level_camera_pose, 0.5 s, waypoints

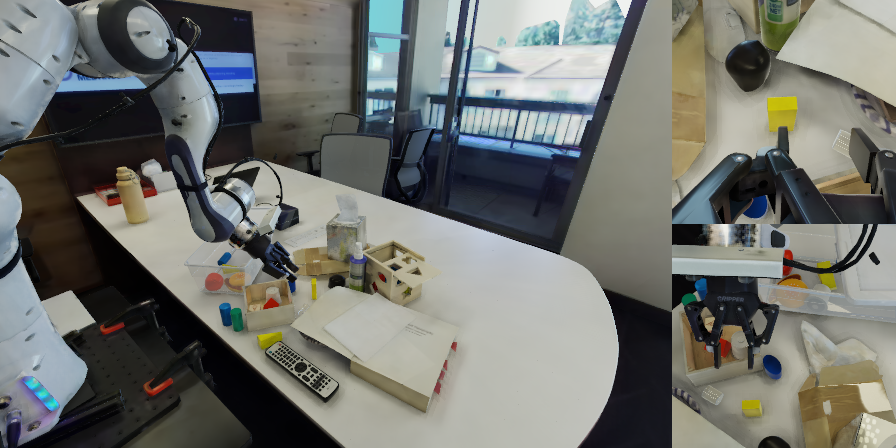R -128 542 805, 71 70 -1, -1 -1 -100, 48. Camera 647, 0 43 90, 100 1 0
R468635451571570499499499400048

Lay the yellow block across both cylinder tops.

R478644457564576504506500400048
